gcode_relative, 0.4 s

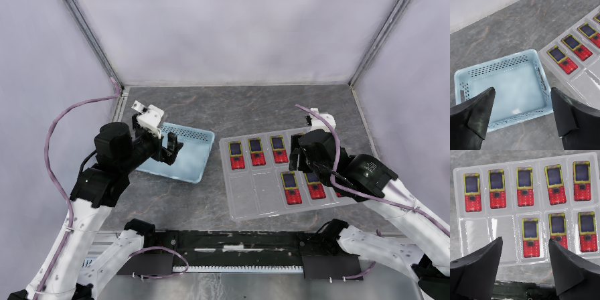R 218 -194 246, 78 3 -62, 3 -100 -1, 62. L 255 207 289, 82 -44 -36, -49 -87 -8, 80. Camera -111 18 857, 50 3 -87, 1 -100 -3

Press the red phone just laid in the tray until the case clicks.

T1 G91 G1 X0.6 Y-0.3 Z-0.4 A-0.1 B-0.2 C0.0 S62.8
T2 G91 G1 X0.0 Y0.0 Z0.0 A0.0 B0.0 C0.0 S80.8
